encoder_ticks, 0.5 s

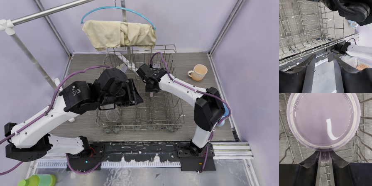R joints 42 104 84 -48 26 45, 336 -75 118, 54 -10 -84, -15 -99 2, 16. L joints -62 74 92 -61 -9 -60, 156 11 327, 49 -56 -67, -13 -80 58, 37. Camera -112 -6 856, 50 1 -87, -1 -100 -1
2521,3230,3004,1503,2346,2559,16,1340,2893,3096,1359,1942,1369,37

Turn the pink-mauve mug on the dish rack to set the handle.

2517,3217,2982,1528,2322,2496,0,1340,2893,3096,1359,1942,1369,37
